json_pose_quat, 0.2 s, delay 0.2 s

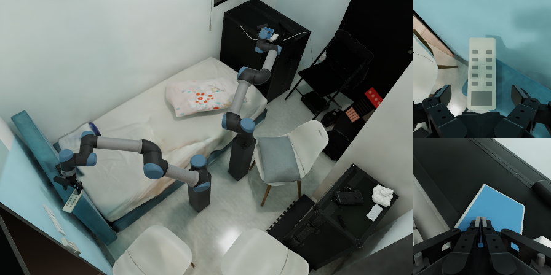R 643 -1081 883, 51 -64 -57, -62 -74 28, 1. L 244 1038 1021, -19 32 -93, 85 52 0, 85. Camera -857 917 2775, 42 -36 -83, -65 -76 1
{"right": {"position": [0.643, -1.081, 0.883], "rotation": [0.270, 0.853, -0.243, 0.375], "gripper": 0.001}, "left": {"position": [0.244, 1.038, 1.021], "rotation": [0.167, -0.481, -0.855, -0.094], "gripper": 0.085}}

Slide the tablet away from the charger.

{"right": {"position": [0.644, -1.080, 0.875], "rotation": [0.269, 0.853, -0.244, 0.375], "gripper": 0.000}}
